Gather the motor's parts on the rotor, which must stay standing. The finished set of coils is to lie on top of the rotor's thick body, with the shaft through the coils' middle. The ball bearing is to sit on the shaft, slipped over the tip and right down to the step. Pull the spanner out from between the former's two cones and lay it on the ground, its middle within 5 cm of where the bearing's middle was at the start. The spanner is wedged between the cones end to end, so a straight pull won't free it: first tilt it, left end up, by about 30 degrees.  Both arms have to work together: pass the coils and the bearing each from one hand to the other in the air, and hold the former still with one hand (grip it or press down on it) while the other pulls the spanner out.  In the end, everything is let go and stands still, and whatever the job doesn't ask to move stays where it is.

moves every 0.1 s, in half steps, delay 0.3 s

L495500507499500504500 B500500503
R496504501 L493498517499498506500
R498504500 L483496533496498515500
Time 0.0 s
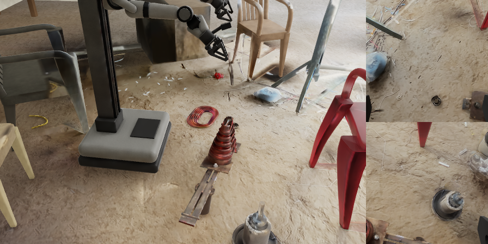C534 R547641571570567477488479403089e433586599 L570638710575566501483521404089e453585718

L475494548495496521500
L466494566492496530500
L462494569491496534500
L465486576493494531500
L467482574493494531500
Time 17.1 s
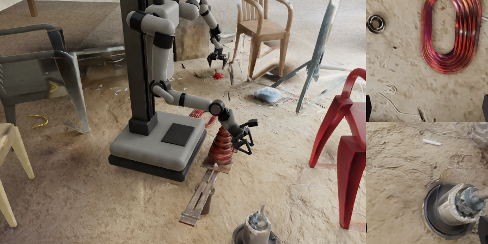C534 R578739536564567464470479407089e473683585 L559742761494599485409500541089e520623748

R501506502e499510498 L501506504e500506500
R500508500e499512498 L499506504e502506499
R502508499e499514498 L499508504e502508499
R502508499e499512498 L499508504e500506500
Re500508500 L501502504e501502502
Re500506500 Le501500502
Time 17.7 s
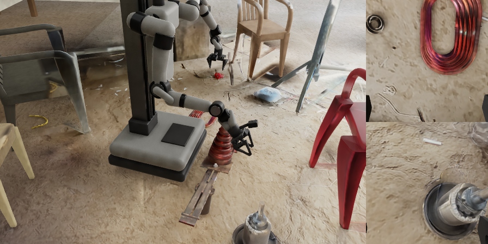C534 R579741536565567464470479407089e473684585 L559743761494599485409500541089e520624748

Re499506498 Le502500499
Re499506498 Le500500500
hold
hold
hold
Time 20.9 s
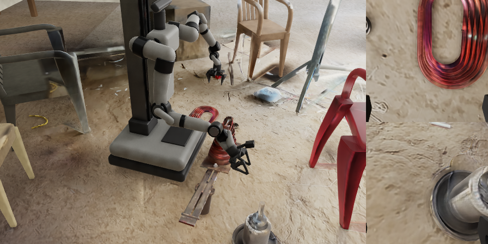C534 R579770536565567464470479407089e473715585 L559773762494599485409500540089e520654748

R500544500e500544500 L501546502e500546500
R500544500e500546500 L501546502e500546500
R500546500e500546500 L501546502e500546500
R503544501e500546500 L499546504e501546502
R501544502e500544500 L499546504e501546502
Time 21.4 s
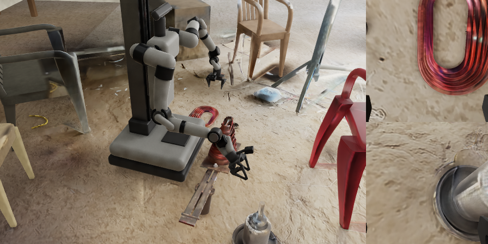C534 R579779536565567464470479407089e473723585 L559782761494599485409500540089e520663748

R500544500e500544500 L499548503e500546500
R500544500e500544500 L501544504e500544500
R500544500e500546500 L503544501e500544500
R501546502e500546500 L503544501e500544500
R503544501e500546500 L505544502e500544500
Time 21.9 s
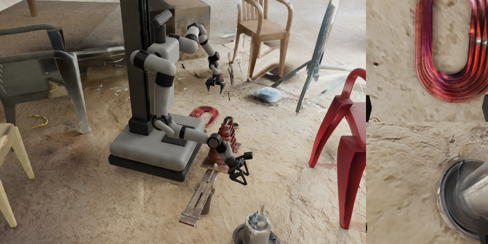C534 R579788536565567464470479407089e473732585 L559791762493599485409500540089e520672748

R502544499e500546500 L501544502e500544500
R500544500e500546500 L501544502e500544500
R501544502e500544500 L501544502e500544500
R501544502e500544500 L503544501e500544500
R502544499e500544500 L501546502e500544500
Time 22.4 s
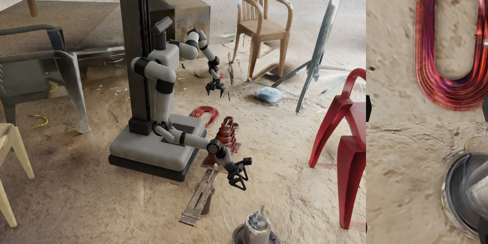C534 R579797536565567464470479407089e473741585 L559800762494599485409500540089e520680748

R500546500e500546500 L499548503e501546502
R501544502e500546500 L499548503e501546502
R501546502e500546500 L497548503e500546500
R502544499e500544500 L500544500e500544500
R500544500e500544500 L502544499e500544500
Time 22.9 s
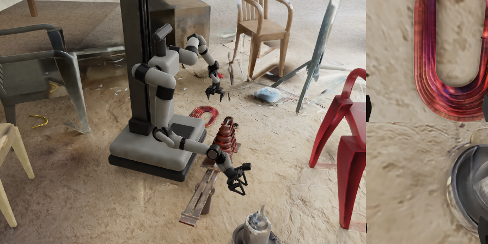C534 R579806536565567464470479407089e473750585 L559808762494599485409500541089e520689748

R500544500e500544500 L503544501e500544500
R501532502e500534500 L502532499e500532500
R501522502e500522500 L500522500e500522500
R500512500e500514500 L501514502e500512500
R500510500e500512500 L501512502e500510500
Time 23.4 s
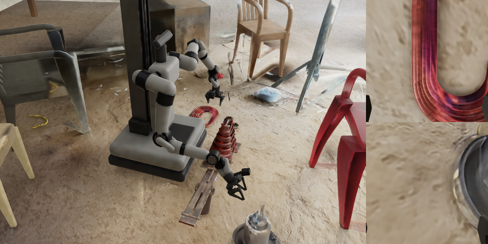C534 R579814536565567464470479407089e473757585 L559816762494599485409500541089e520696748

R501510502e500514500 L499510504e500510500
R501510502e497516499 L501508504e502508499
R500510500e499514498 L501510504e500508500
R502506499e500510500 L503508501e500508500
R500508500e500510500 L500508500e500508500
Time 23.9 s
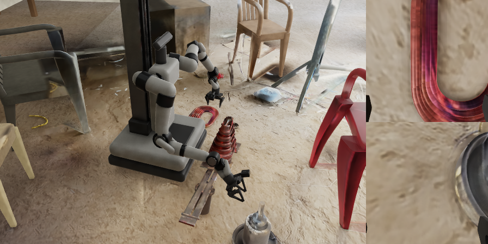C534 R579815536565567464470478407089e473759585 L559818762494599486409500540089e519699748

R500508500e499512498 L501510502e500508500
R500508500e499514498 L502510499e500510500
R502510499e499514498 L500512500e500510500
R503506501e500512500 L502508499e500508500
R500508500e499512498 L502508499e500508500
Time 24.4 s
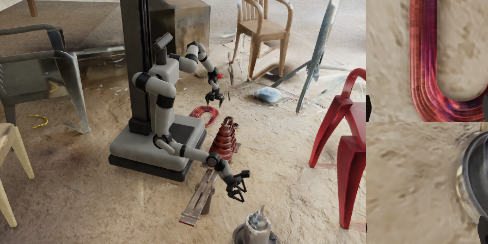C534 R579817536565567464470478407089e473760585 L559820762493599486409500541089e520700748

R500510500e499514498 L502508499e502508499
R500510500e499512498 L502510499e500510500
R501508502e500510500 L502508499e500508500
R501506502e500508500 L501506502e500506500
Re499508498 L500506500e500506500
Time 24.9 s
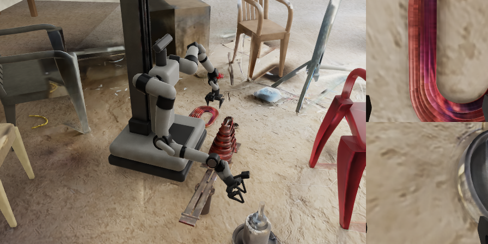C534 R579818536565567464470479407089e473762585 L559821762494599486409500541089e520701748

R500504500e499508498 L502506499e500506500
R499504498e499508498 L500506500e500506500
R500504500e499508498 L502506499e500504500
R500506500 L503504501
R500504500 L501504502
L499504503
L497504503
L498504501
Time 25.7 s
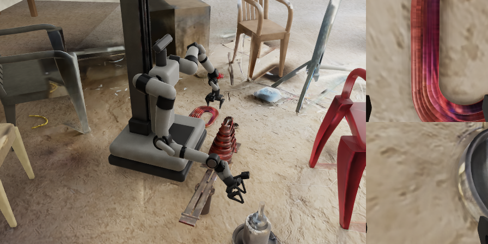C534 R578819536564567464470479407089e473762585 L560821761494599485409501541089e519702748

hold
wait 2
L499510498500502500482
L501518496500502500482
L500538489500500500491
L498552488
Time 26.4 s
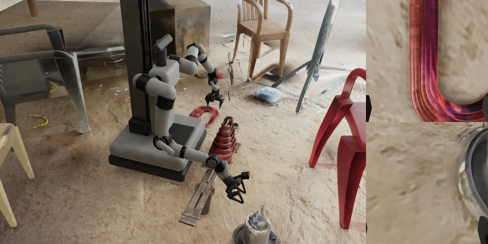C534 R578819536564567464470479407089e473762585 L559821762494599486409500541081e519704748

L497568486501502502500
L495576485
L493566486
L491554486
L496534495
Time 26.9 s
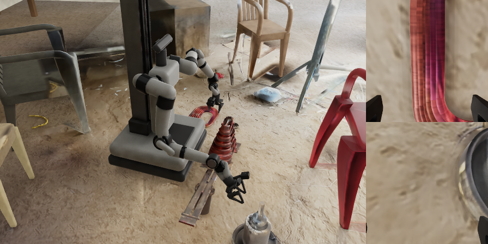C534 R578819536564567464470479407089e473762585 L561833760494599487410500543071e517714747

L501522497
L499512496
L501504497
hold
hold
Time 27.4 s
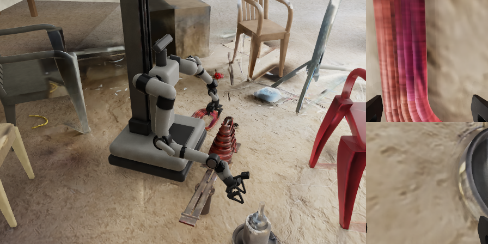C534 R578819536564567464470479407089e473762585 L559841758493599486409500543071e515724746

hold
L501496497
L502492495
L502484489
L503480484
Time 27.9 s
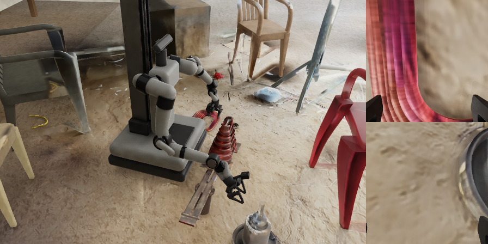C534 R578819536564567464470479407089e473762585 L559841758493599486410500543071e515723746

L505482468
L508488457
L513496447
L513502448
L509510465500500500500
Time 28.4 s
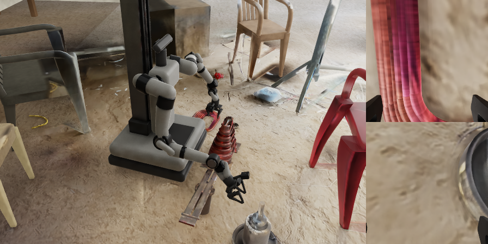C534 R578819536564567464470479407089e473762585 L558838752492599486410498543071e516718747

L504518477
L505520490
L505516496
L505508502
L503504503
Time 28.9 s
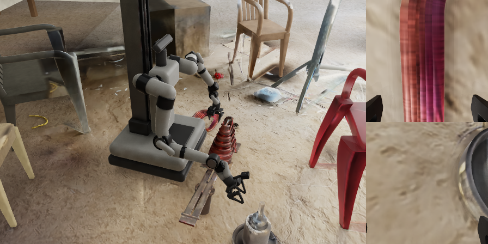C534 R578819536564567464470479407089e473762585 L559840743491599485410499543071e516717747

L503504503
L503502503
L503502503
L503502503
L503502503
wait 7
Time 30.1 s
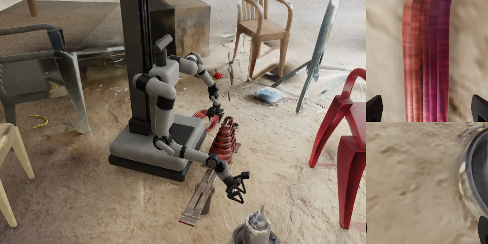C534 R578819536564567464470479407089e473762585 L560841743492599486410499543071e516719746

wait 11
L500510500
L499516498
L499516496
L498516494
L499516496
L496516495
L495512493
L494510496
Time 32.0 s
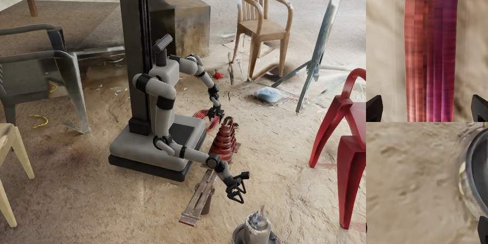C534 R578819536564567464470479407089e473762585 L561844744493599487409499542071e516722746

L494508496
L495508498
L494508496
L494508496
L494508496
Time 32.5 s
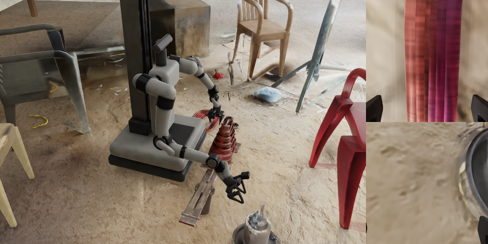C534 R578819536564567464470479407089e473762585 L561845744493599487409499542071e515724745

L495508498
L495508498
L500500500
L500500500
hold
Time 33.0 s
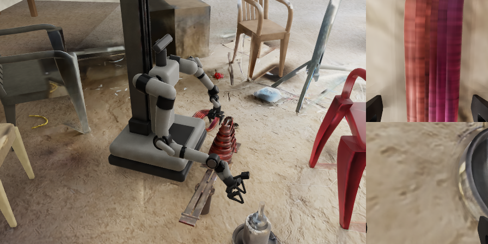C534 R578819536564567464470479407089e473762585 L561846744493599486410499543071e515725745

hold
hold
L499500496
L499500498500500500460
L499500498500500500460
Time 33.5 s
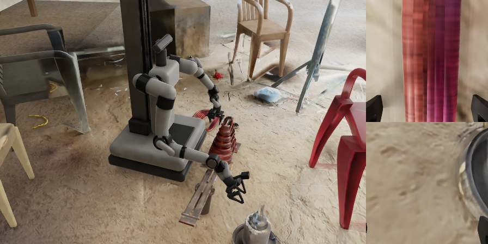C534 R578819536564567464470479407089e473762585 L561846744492599487410499543071e515725745

L501500497500500500460
L499500498500500500462
L501502497499500498467
L500502500499500498467
L499502503502500499467
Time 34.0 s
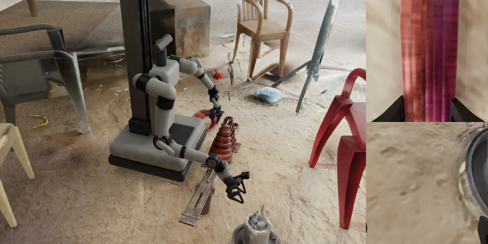C534 R578819536564567464470479407089e473762585 L561845744492599486410499543034e515725745

hold
hold
hold
hold
hold
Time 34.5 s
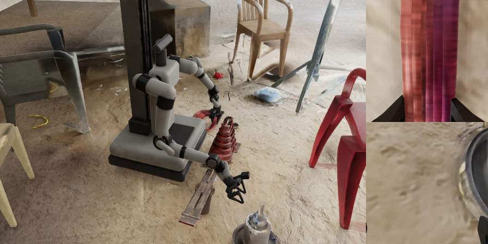C534 R578819536564567464470479407089e473762585 L561845743493599487410499543034e515724745

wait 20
L500496500
L501490502
L501476502
L501466504
R501494502496496499465 L511448502498500501490
R499486504493492498465 L522434503
R502464510485484495478 L546412498496498499490
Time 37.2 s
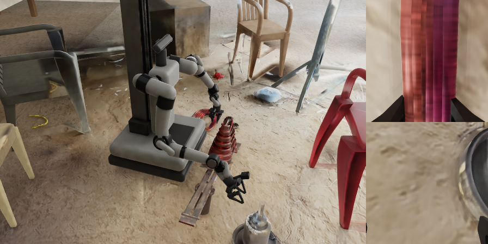C534 R578819536564567464470479407089e472762585 L560841743492599486410499543034e516719746

R500456517479478495500 L563398492492498501490
R497452520475472494500 L569394490492498501490
R498448518472470493500 L567394486490496502490
R498444518470470494500 L565396479490496502490
R497446522472472493500 L564398477491494503490
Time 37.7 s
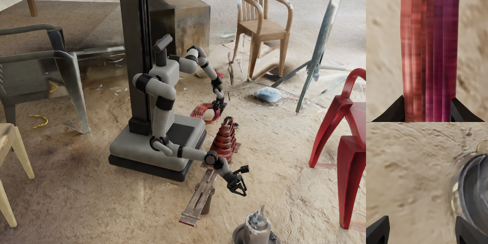C534 R580808538573559465481468407053e466761582 L568822742491598481408499539034e520704747

R498444524472470493500e460486472 L568396469490494502490
R497446522473470495500 L571394461489492500490
R497446522473470495500 L569398456492490501490
R499446522472472493500 L568400454494490500490
R499450528472472493500 L568402448494488500490
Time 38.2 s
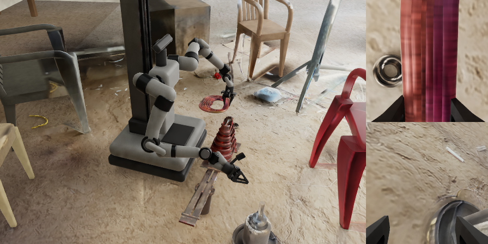C534 R581792543585545471500446416053e457757574 L582798735488595470405499533034e522693746

R500452530472472493500 L567404444494486500490
R500456536472470493500 L566408436492486501490
R500458536471470491500 L565412427492484501490
R500462540471472491500 L561418416492484501490
R500462540471474491500 L559420411492484501490
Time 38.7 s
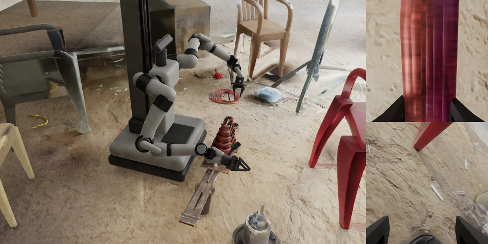C534 R582776548593532483513426434053e451751566 L596776724490593465402497520034e523687745

R502462546471474491500 L557424405491482499490
R504462545470474488500 L556428401491482499490
R503464550470474488500 L554436395491482499490
R505460549471476485500 L554440391491480499490
R506460553471476485500 L549444382491482499490
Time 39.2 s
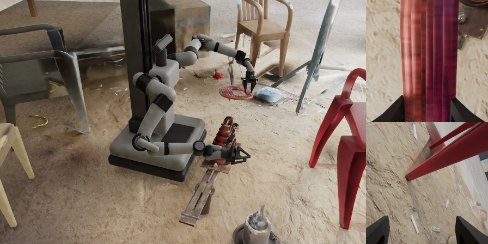C534 R582768559597522498520412458053e449745561 L609759704494591460400494501034e527690743

R506466557471474485500 L547446377493482498490
R506464557471474485500 L543454374493482498490
R505464556471476485500 L543460374490480497490
R505464554470476483500 L540470375492480496490
R504464558470474483500 L539474373494480496490
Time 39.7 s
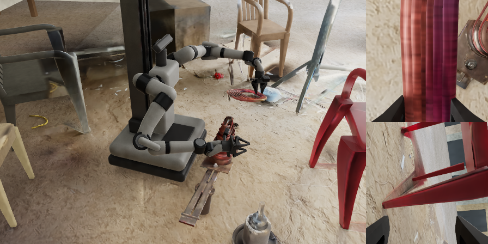C534 R583759572598513515515402485053e450741558 L620749680501590457402492481034e537700733

R505466556471474485500 L534480371492482496490
R505466554471476485500 L533484369492482495490
R505464554473476484500 L527494369494482494490
R505466556473474484500 L522500367494482496490
R505468549476478485500 L515500377492486496490
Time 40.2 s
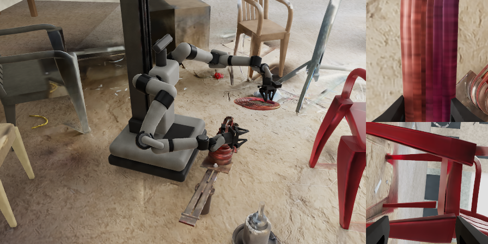C534 R584751586594508533503401514053e454738555 L628748652510589455408491463034e548706714

R506472540479482489500 L514496391492488496490
R502482529487486492500 L514490422494492496490
R502488523491490493500e512508504 L512488445497494497490
R501498508496496495500e505512507 L508484469
R501500504 L508482482
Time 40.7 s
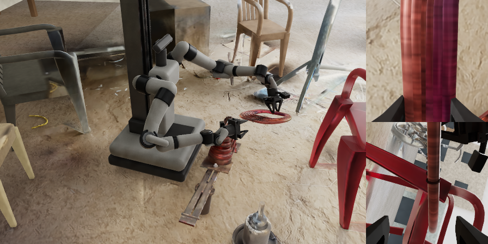C534 R585744597588507548490406533053e459736554 L632752629517588455413492451034e553710694

L507482489
R499504498 L507482489
R499504498 L505482490
R499506498 L505482490
R499504498 L505486490
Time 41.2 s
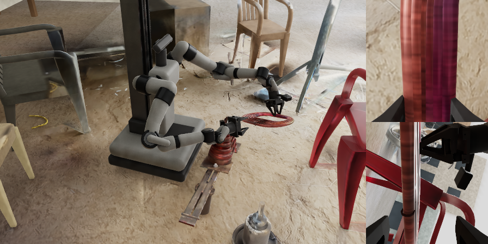C534 R585743598587506549487407534053e460736554 L632752626518588455414491449034e554710689

L502494493
hold
hold
hold
hold
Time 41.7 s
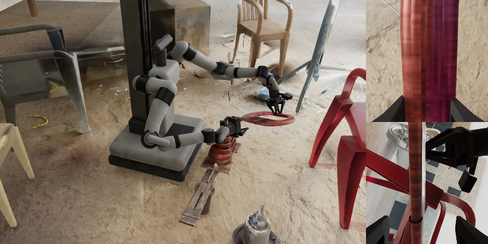C534 R585743598587506549487407534053e461737555 L633749625519587454414492450034e554710689

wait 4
R507504502
R514504503
R527506505
R538506510501498502500
R549506516
R554506521
R554504527
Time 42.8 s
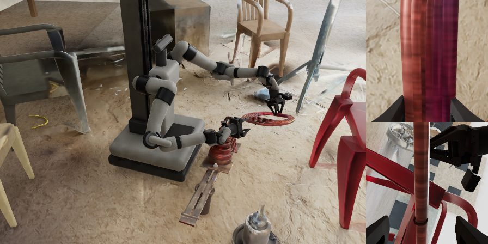C534 R589744598587506550487407533053e465739557 L633749625519587454414492450034e554710689

R551504530
R544500529
R537502527
R526502520
R518504515
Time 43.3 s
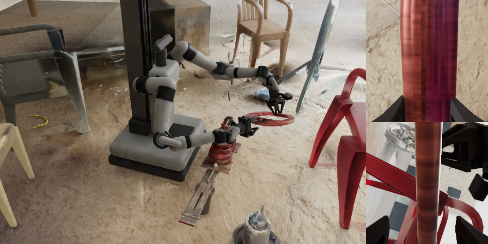C534 R601745603587505550487406533053e475742561 L633749625519587454414492450034e554710689

R509506507497500503460
R504508505497500503460
R502506506499500503461
R502506506499500503481
R502506506498500501489
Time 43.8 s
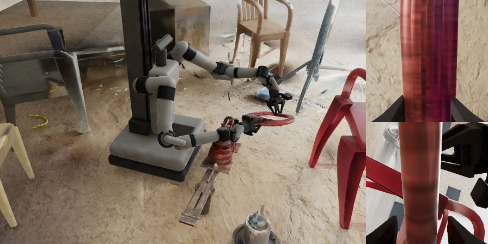C534 R605745605587505550487406533019e480742564 L633749625519587454414492450034e554710689

R502506506498500501489
R501506504498500501489
R499506504
R499504503
R499504503
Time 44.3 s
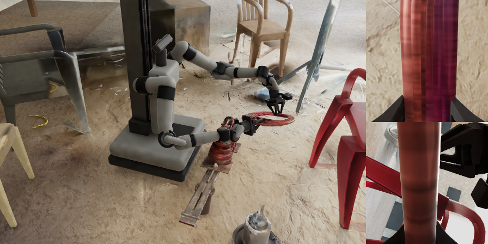C534 R605745605587506550487407533012e480742564 L633750625519587454414492449034e554710689

R501506502
R500506500
R498504501
hold
R500506500
R500504500
R500504500
R500506500 L499500498500500500521
R500504500 L499500498500500500521
L499500498497502499520
R501482496504498494490 L499510503
R504470494505500492490 L499518509
R506476494504500494490 L500520511
R504486499 L501514508
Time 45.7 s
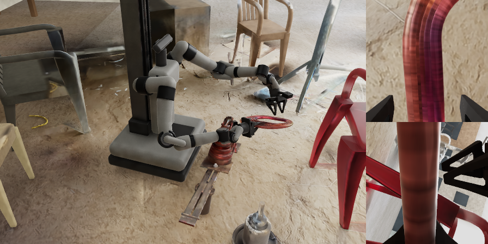C534 R604750607586511550491407535012e479743564 L633747623520586453413493450053e554709689

R501492502 L498500511
L495486515
L491456527
L483434534
R497500492500504500490 L483436557501498497482
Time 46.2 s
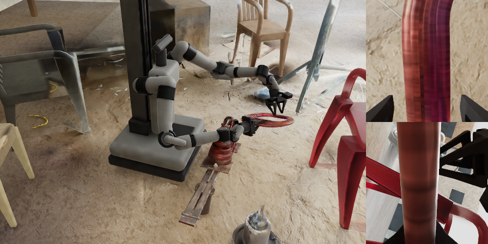C534 R605747606586508550489407534012e480742564 L633747626520586453414493450053e553709692

R496502482502508499490 L479456571503498497482
R487508454504518501490 L478508593502496499489
R481520430506528504490 L480546609502494499500
R472526410506536506490 L477570617504494501500
R469528403508540505490 L475570613504496499500e451538594
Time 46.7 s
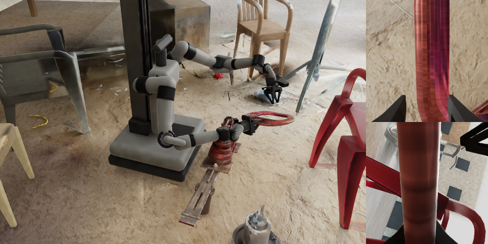C534 R604744603588504546488406532012e477743563 L629735639522586453414494450034e551707705

R466526402510540505490 L478560610503496497500e447530589
R466526402508540505490 L479558612503494497500
R465526404508540505490 L476562611503494497500
R465524404510540505490 L472568606
R466522406510540505490 L472574604504494501500
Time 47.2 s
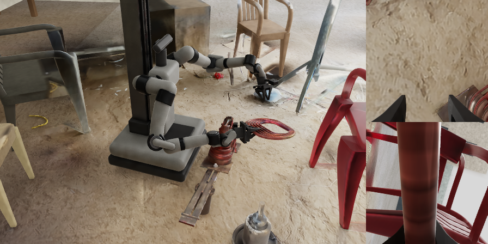C534 R598745580599502515498403526012e465747563 L624749667525585455416496445034e540716726

R466520406510540505490 L470576598504490501500
R466520406510540505490 L466580589503488503500
R466518406510540503490 L466586587504484505500e442538527
R466516406510540503490 L465590581504480505500
R468514407511538502490 L466590576504478505500
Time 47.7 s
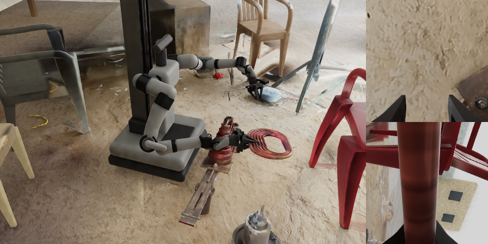C534 R591747555598503480506401516012e457751566 L619764693530586458421498439034e525725738

R468512407510540503490 L466596570504474505500
R467512403510540503490 L467598567504468505500
R466518400510540505490 L466602572503464508500
R468510399510540503490 L466600572503464508500
R469504403507540502490 L468600571505464507500
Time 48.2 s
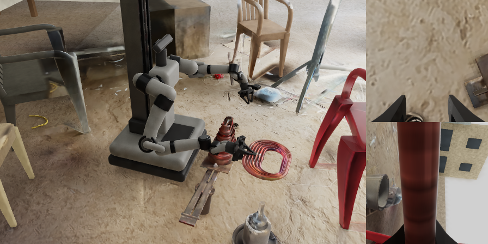C534 R583749532586506449509400503012e457754570 L611784711535588468435498424034e513736740

R469500403507540502490e538494493 L468598569505462507500
R471506408507538502490e539492490 L466600570503462508500
R476510415507534502490 L464600566503464508500
R487522452505520502490 L471590560504468505500
R494530477501510502490 L477576549503472503500
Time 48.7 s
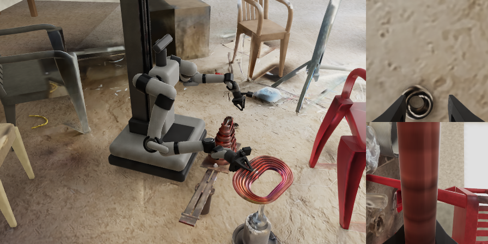C534 R575751507563513424509401491012e463755571 L604808729537591482462498408034e505747734

R498528494 L486552533501480502500
R499522498 L492534520501488502500
R500508500 L507508508
R500506500 L508500504
R500506500 L506498500
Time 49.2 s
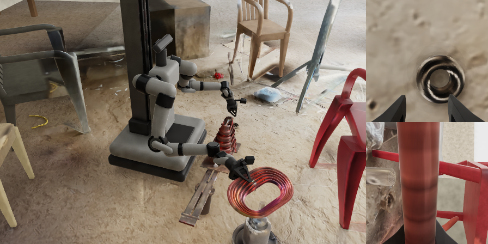C534 R573756501555515418507401487012e468755572 L597825740535593492482498402034e502754728

R500506500 L506500500
R501504502 L506500498
L504500501
hold
hold
